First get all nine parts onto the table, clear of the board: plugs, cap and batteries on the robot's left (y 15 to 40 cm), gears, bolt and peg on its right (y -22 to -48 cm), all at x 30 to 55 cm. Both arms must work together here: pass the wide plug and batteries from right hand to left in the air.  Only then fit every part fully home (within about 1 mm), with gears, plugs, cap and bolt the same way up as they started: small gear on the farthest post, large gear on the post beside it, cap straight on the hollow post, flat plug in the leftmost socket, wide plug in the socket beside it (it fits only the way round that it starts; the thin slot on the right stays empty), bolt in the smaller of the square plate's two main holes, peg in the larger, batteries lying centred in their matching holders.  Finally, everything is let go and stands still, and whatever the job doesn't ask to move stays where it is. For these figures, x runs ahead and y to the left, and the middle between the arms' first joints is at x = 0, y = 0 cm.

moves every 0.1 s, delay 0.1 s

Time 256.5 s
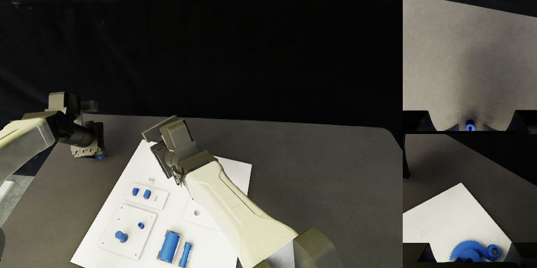C551 R471639330453564560579501561030 L412641341493588547599501514033

R499503499
R500503499
R500503500
R500503500
R500502500
R500502500
R500499500 L500501500500500500467
R500496500 L500501500500500500467
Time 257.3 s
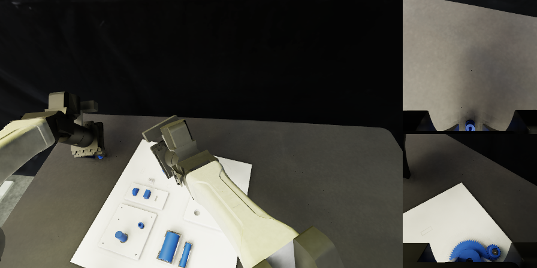C551 R471639330452564560579501561030 L412641341493588547599501514019

R500496501500500500518 L500501500500500500481
R500496501500500500518 L500501500500500500490
R500496501500500500517 L500500500500500500490
R502496501 L500500500500500500490
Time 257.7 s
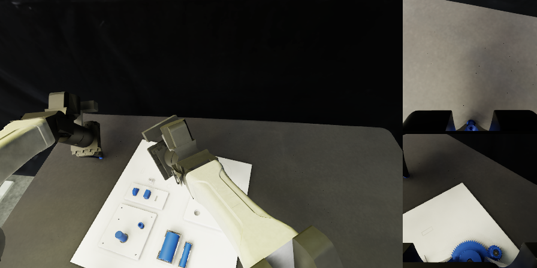C551 R471639330451564559578502562049 L412641341493588547599501514010

R502496500
R503496500
R502496500
R503496500
R502496500
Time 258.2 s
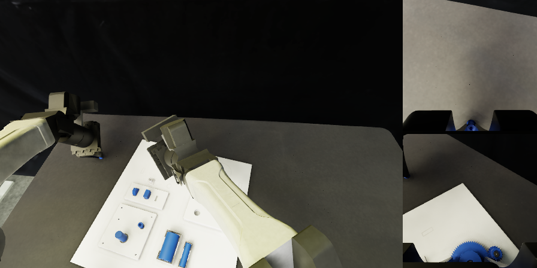C551 R471639330451564559578502562046 L412641341493588547599501514010

R502496500
R502494500 L500494500
R502491500 L500489500
R502478500 L505478498500501500490
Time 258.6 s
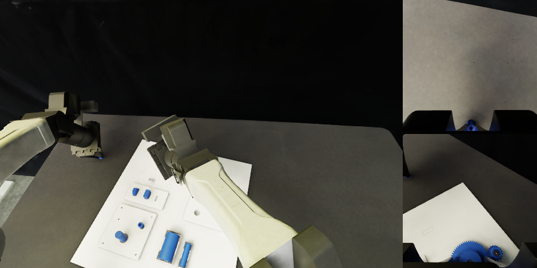C551 R471639330452565559578502562046 L412641341493588546599501514010

R501466500 L509467496501502500490
R506451497 L520459493503505501490
R511439494503502501500 L528452491507507501490
R521444483503502501500 L539459488508509501490
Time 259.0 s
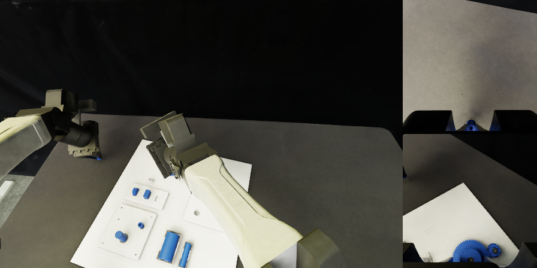C551 R472635328453568556578503562046 L415634338494589546599501512010

R527450477504503501500 L544473483507511500490
R529463477504503501500 L537487487507509500490
R531478478504503501505 L534496489506509500490
R532488478504503501505 L534497491508509500490
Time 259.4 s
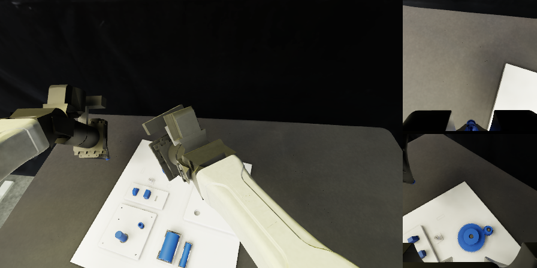C551 R479624319454568557580503560048 L428628330498587549600501502010

R533491475504503500500 L536493492509509500490
R533485476505503501500 L539489493511510500490
R531478479508503502500 L540486495512510499490
R530476480509503502500 L539487495512509499490
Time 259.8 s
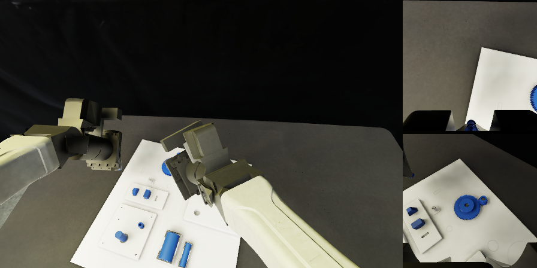C551 R491627307458572555582504558051 L440629323504585552600501492010

R531478480509503502500 L535489495511508499490
R531482479508502501500 L533491496510508499490
R532485478507502501500 L532492496510507499490
R532487476506502501500 L527493498509506499490
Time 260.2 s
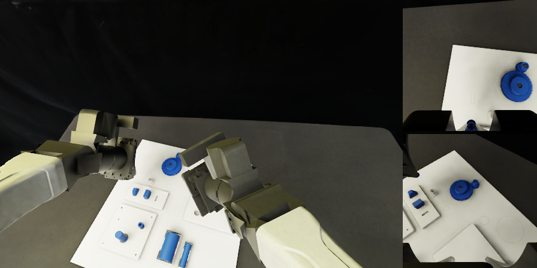C551 R502625298460572557584503555051 L450629318510582556598500482010

R531487475506502501500 L523494500508504499490
R530488474506501501500 L519494501508503499490
R519488484506500502500 L512494504507501499490
R519490484505500502500 L509496504506501499490
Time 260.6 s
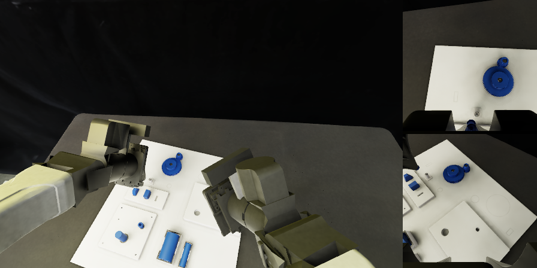C551 R512623289463572559586501552051 L456630315513581558597501477010

R521492480504500501500 L507498507505500499490
R525495474503500501500 L507500506505500499490
R520494479503499501500 L507500505504500499490
R516494482 L506502505504500499490
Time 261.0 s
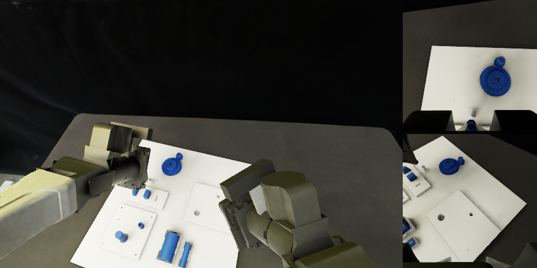C551 R519622283465571561587501550051 L457631315514579559597501477010

R513497483502498501500 L505502506504500499490
R513499482 L504502506503500499490
R512499483501499500500 L504502506503500499490
R509499486 L504502506
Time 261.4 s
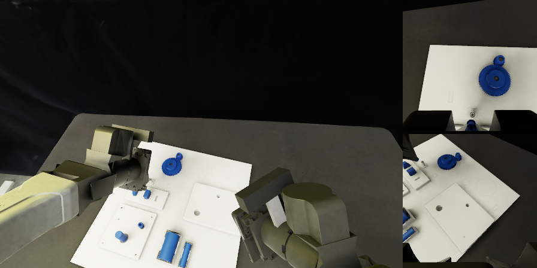C551 R524621279465571561587501549051 L458631315514579560597501476010

R507499488 L504503505
R506499489 L504504504
R507499490 L504505504
R507499490501499501500 L504505504
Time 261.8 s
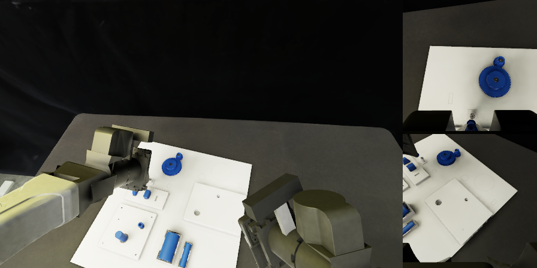C551 R526621276465571561587500549051 L458632315514578561597501476010

R507499490 L504506504
R504500492 L504505504
R502500493 L504505504
R500500495 L504505504
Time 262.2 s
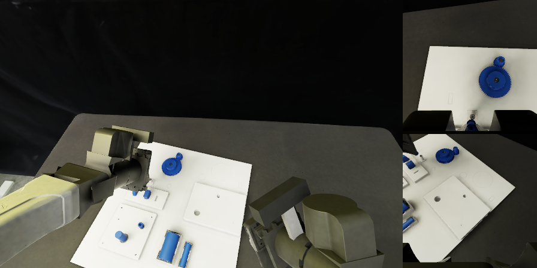C551 R528621275465572561587501549051 L458632316514578561597501476010

R500500496 L504505504
R501499496 L503505503
R501499497 L502506501
R500498498 L501505500
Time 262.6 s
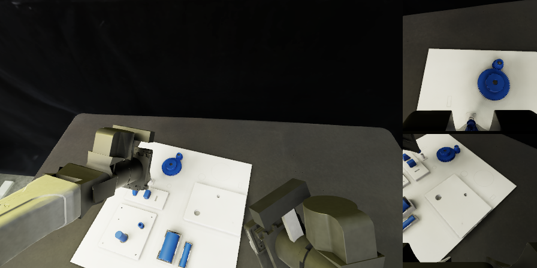C551 R528621274465572560587501550051 L459633317515577562597500476010

R500498501 L500503500
R499499501
R499499502
R500498503
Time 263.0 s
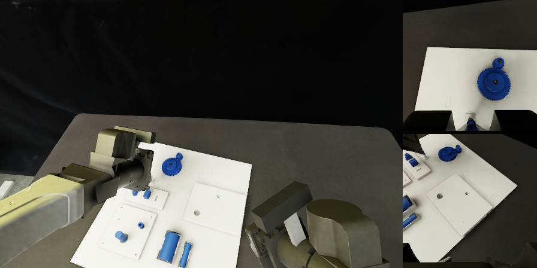C551 R528622273464571560586501550051 L459633316514577562597501476010

R500498503
R500498502
R500499502
hold
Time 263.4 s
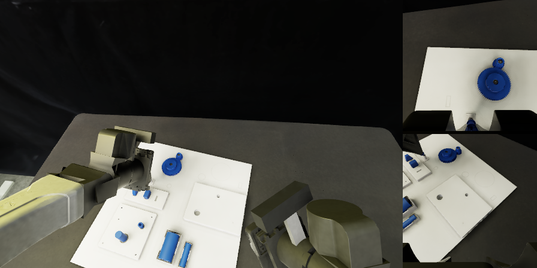C551 R528621274464570561586501550051 L459633316514577562597501477010

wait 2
L498502500
L497503500499499501490
L497505500
L497506500
L498505501
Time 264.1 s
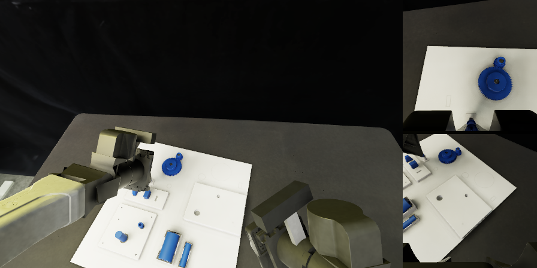C551 R528621274464570561586501550051 L458635316514578561597501477010

L498504501
L499503501
L498503500
L498503499499500500490
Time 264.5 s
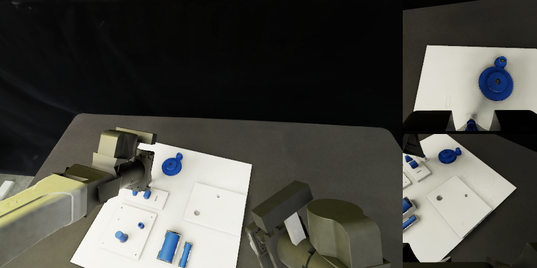C551 R528621274464570561586501550051 L458635317514578561597501477010

L498503499
L498504499
L499504500
L499504500
L500504500
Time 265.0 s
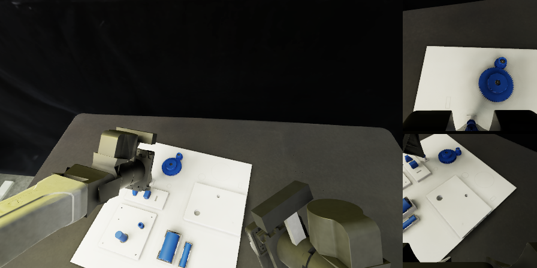C551 R528621274464570561586501550051 L459636317514577562597501477010

L499503500
L500502500
L500501500499500500490
hold
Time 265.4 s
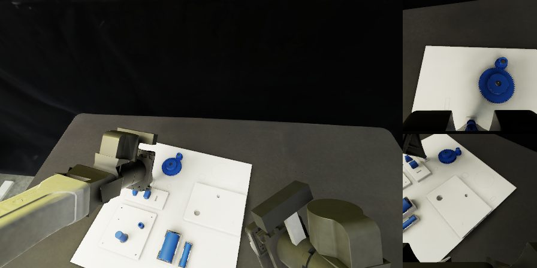C551 R528621274464570561586501550051 L459636318514578562597501477010

L500502501496500501490
L500502501492500502490
L500503501489500503490
L499503501488500503490
L499504500488500503490
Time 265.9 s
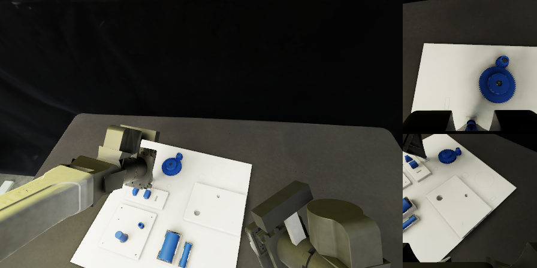C551 R528621274464570561586501550051 L459637318512583555597502477010

L500504500487500503490
L500503499491500502490
L500503499494500501490
L500503499
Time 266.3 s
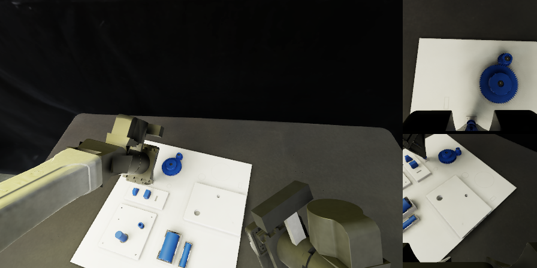C551 R528621274464570561586501550051 L459637318509588547597502477010

L500503499
L500503499
L500503499
L500503499
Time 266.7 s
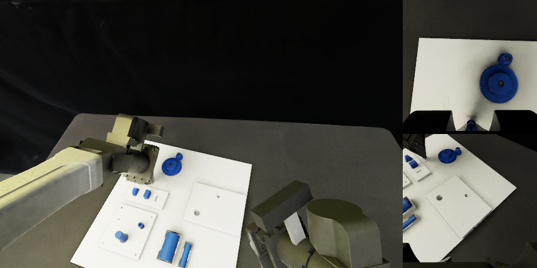C551 R528621274464570561586501550051 L459637318509588546597502477010

L500503499
L500502499
L500502499
L500501499
L500500499
L500500499499500500517
L499499500500500500517
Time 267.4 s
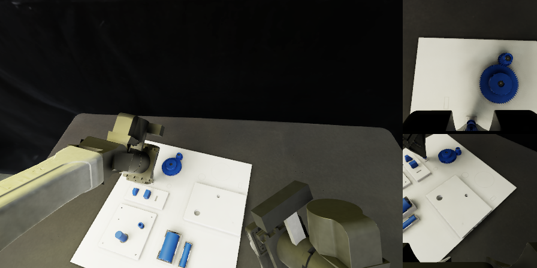C551 R528621274464570561586501550051 L459637318509589546597502477010

L499500499500500500516
L500497500
L500493500
L500492501
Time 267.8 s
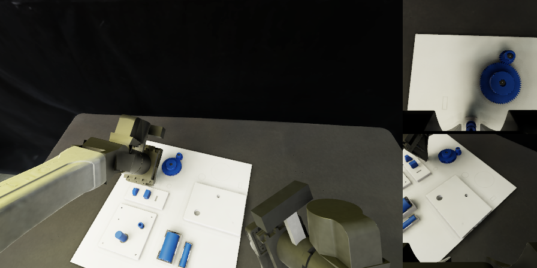C551 R528621274464570561586501550051 L459639317509589544597502477027

L500492501
L500493500
L500493501
L500490501
L500488500
L500476500
L500464501
L498451502503501499500
L497442504504502499500
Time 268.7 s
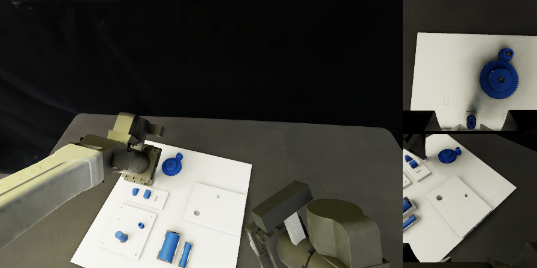C551 R528621274464570561586501550051 L459634317508590543597502477027

L488451499505507499500
L479465494505512499500
L468483488505518499523
L462496485505523499523
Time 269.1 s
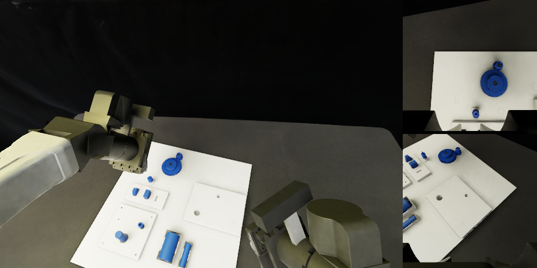C551 R528621274464570561586501550051 L453620317514586549596502470037

L462501486507527498513
L465499491510529496500
L468494495513531495500
L469491497514532494500
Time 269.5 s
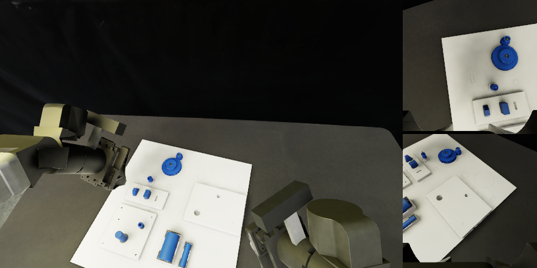C551 R528621274464570561586501550051 L438622310527585546588499452050

L472491497514532494500
L477493496512530494500
L485496492509527495500
L491498490506523495500
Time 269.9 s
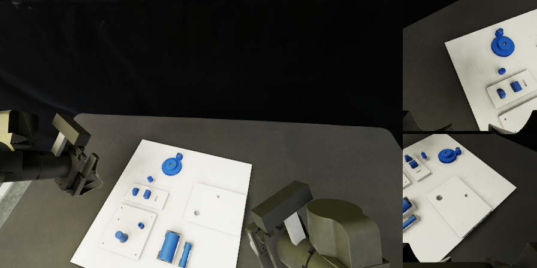C551 R528621274464570561586501550051 L427620310542577547574500433050

L494499492505520495500
L494499494504516496500
L493499498503514497500
L494501499502512497500
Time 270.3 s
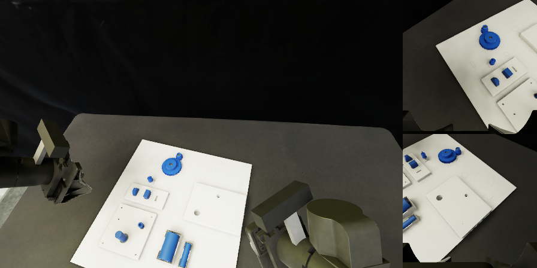C551 R528621274464570561586501550051 L424619306552574543563501423050

L497502501501509498500
L498503499501507498500
L497503499501507498500
L494502500501507497500
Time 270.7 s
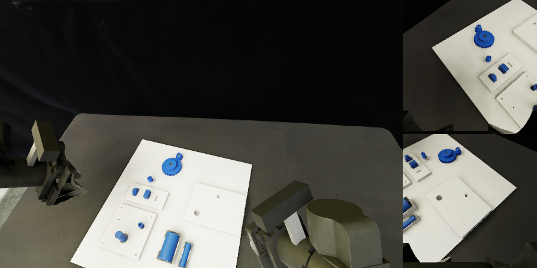C551 R528621274464570561586501550051 L423619305556573540558501419050

L494502502501506498500
L496503502501505498500
L500502502501504499500
L501502503500503499500
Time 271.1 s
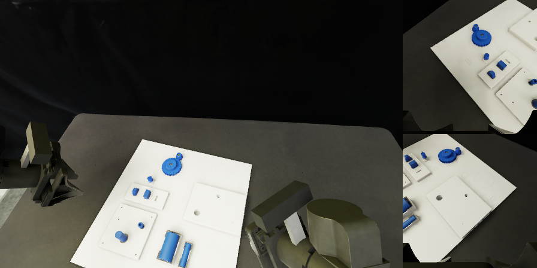C551 R528621274464570561586501550051 L421619305558571539555500417050

L500502503
L500502504
L499503503
L499502502
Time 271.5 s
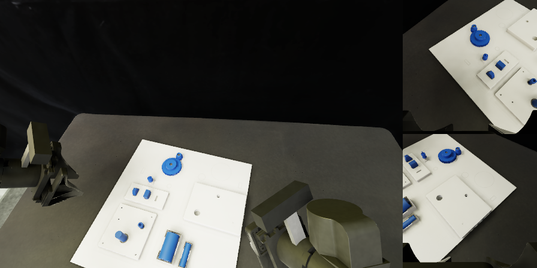C551 R528621274464570561586501550051 L421619305559571538554500416050

hold
hold
hold
hold
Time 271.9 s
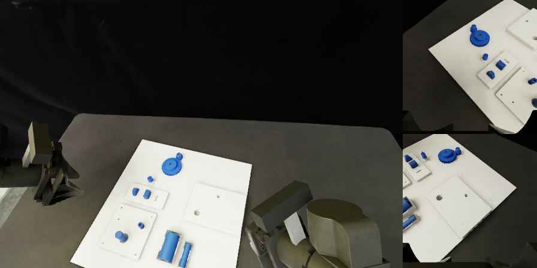C551 R528621274464570561586501550051 L421619306559571538553500415050

hold
hold
hold
hold
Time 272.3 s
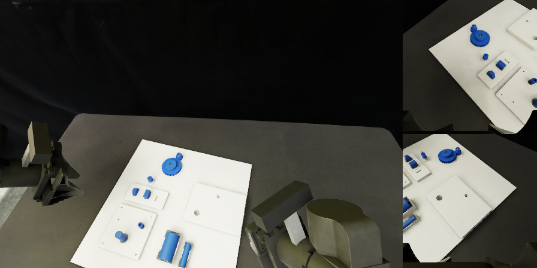C551 R528621274464570561586501550051 L421619306559571538553500415050

hold
hold
hold
hold
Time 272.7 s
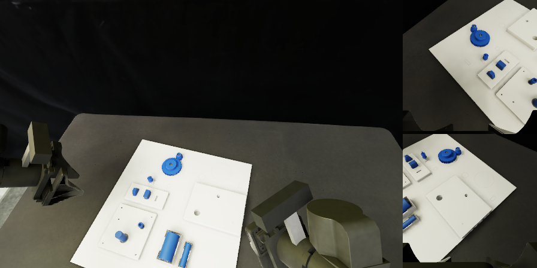C551 R528621274464570561586501550051 L421619306559571538553500415050

hold
hold
hold
hold
